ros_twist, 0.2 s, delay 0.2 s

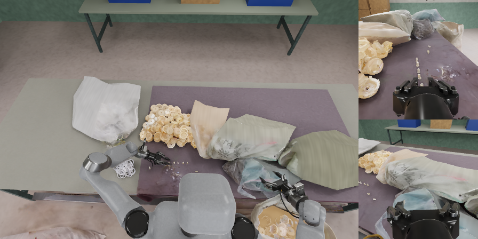R 295 -444 225, 74 31 -60, 39 -92 0, 88. L 428 120 25, -10 -87 -47, -99 11 0, 22. Camera -83 27 1350, 55 3 -84, 3 -100 -1

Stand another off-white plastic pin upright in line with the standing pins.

right_twist: {linear: {x: 0.000, y: 0.000, z: 0.000}, angular: {x: 0.00, y: 0.00, z: 0.00}}
right_gripper: {position: 0.088}
left_twist: {linear: {x: -0.078, y: -0.248, z: -0.007}, angular: {x: 0.45, y: -0.07, z: -0.04}}
left_gripper: {position: 0.017}
